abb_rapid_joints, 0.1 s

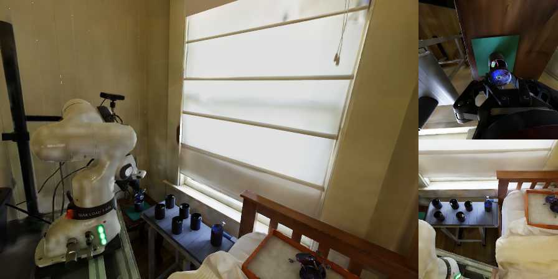R joints 96 76 -25 -95 45 168 38, 269 552 -156, 25 4 -97, -17 99 0, 61. Camera -13 -613 556, 59 78 -22, 81 -58 7
MoveAbsJ [96.3,76.3,-24.8,-95.2,45.3,167.7,37.6], vmax, fine, tool0;
g_MoveTo 61.0;

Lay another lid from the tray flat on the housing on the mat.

MoveAbsJ [94.1,80.0,-23.2,-90.3,45.1,166.8,37.7], vmax, fine, tool0;
g_MoveTo 20.7;
